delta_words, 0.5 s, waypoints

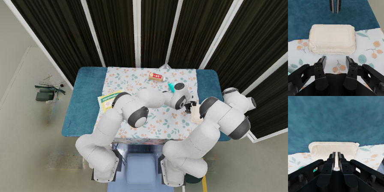R 574 1154 457, -46 88 10, -23 0 -97, 8. L 405 1150 496, 46 88 -13, -24 -2 -97, 50. Camera 1237, 2 88 47, 100 -2 0

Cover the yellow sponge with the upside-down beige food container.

R right 10 down 9 away 8 tipaway 0 open 1 L right 12 down 17 away 7 tipaway 1 ccw 1 open 1
